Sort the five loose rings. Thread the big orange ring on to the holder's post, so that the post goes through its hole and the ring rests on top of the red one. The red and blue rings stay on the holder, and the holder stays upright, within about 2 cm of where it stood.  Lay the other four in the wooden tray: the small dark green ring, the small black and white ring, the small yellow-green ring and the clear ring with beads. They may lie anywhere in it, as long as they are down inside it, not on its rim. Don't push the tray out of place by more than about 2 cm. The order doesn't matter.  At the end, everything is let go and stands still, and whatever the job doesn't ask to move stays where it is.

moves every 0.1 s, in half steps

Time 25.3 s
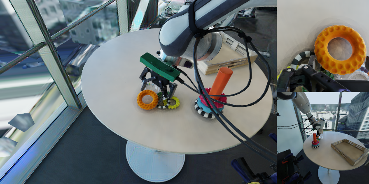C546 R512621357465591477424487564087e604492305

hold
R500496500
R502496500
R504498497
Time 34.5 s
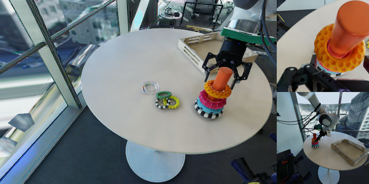C546 R572599351471579445411498545082e631472301

R494526501506502501490
R494526501508502501490
R494522501508500501490
R496518501506500501490
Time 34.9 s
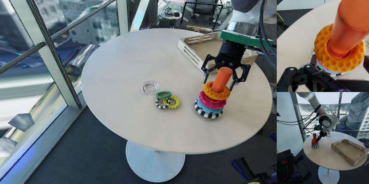C546 R572601351471579445411498545082e630473302

R496514501506500501514
R496512503506502501505
R496510503506502501505
R496510503506502501500
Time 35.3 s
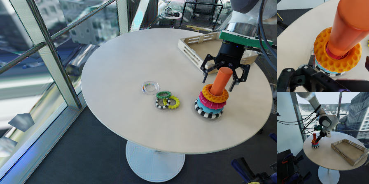C546 R571602351471579446411498545087e630473302

R498510500
R502508498
R504504497
R504500497
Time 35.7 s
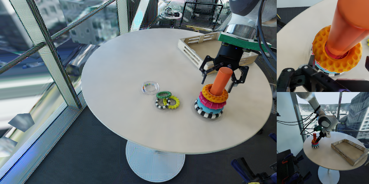C546 R571603351471580447411497545087e630473302

R504498499
R502496500
R502494500
R502494498
R502494498
R502494498
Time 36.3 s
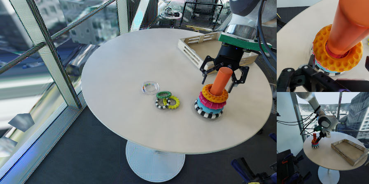C546 R571603351470580448411497545087e629473301

R502494498
R502496498
hold
hold
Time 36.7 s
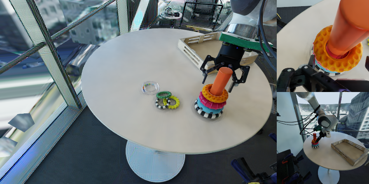C546 R571603351470580448411497545087e630472301

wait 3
R495480519504498499500
R492458536510496496500
R466456549515492493500
R443462555521490490500
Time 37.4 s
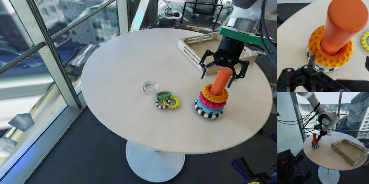C546 R569598355471582451410494544087e629471299

R426474552522488486500
R440490539516492487500
R436504540518492487460
R433514546520494486460
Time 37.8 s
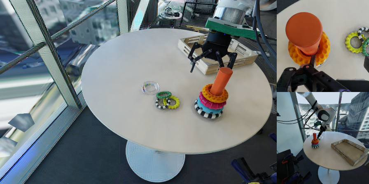C546 R558594358476588458408493538079e625471297

R422518552522494484460
R435522546516494487467
R429526547516494487476
R425528550518494487485
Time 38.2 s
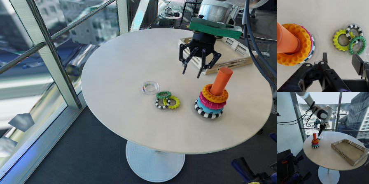C546 R548593362481592466406493534044e620473297

R416530555522494486494
R431528547518496487500
R425530546518496487500
R421532548520494486500
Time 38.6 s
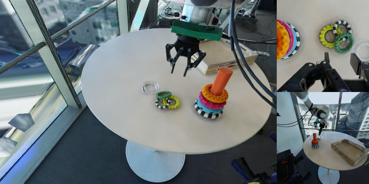C546 R537594365486595473405494529042e614477298

R412534554524494486500
R429532547518496489500
R425536546518496489500
R421540548520494488500
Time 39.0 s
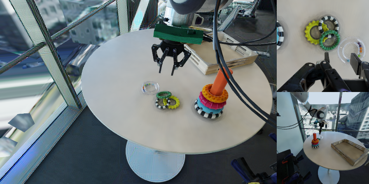C546 R527595367490598481403496526042e608482298

R418540551522494488500
R427538545520496488500
R434540540519498491500
R444540538517498491500
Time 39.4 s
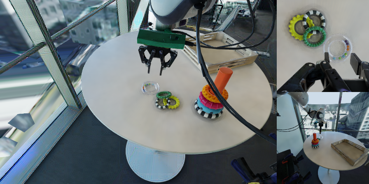C546 R516598370495599490402497521042e600489299

R452538539515500491500
R460536537513500492500
R465534534511500492500
R477530528509500492500
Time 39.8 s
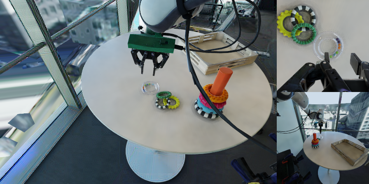C546 R510600372496600495402497519042e596494299

R484530525509502492500
R488532522507502493500
R490534522507502493500
R488536522509502492500
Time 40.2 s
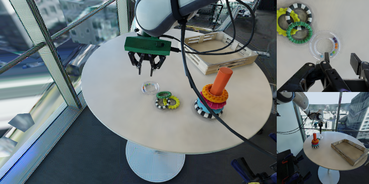C546 R508601372497600497402498518042e595496298

R490536522509502492500
R491532520507502495500
R493528519505502495500
R496524521505502495500
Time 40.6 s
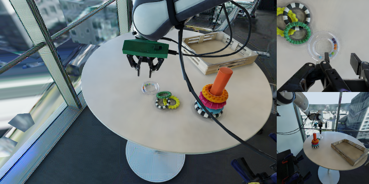C546 R507603372498600498402499517042e593498298

R498522523505504495500
R499522520505504495500
R499522520503504495500
R499520516
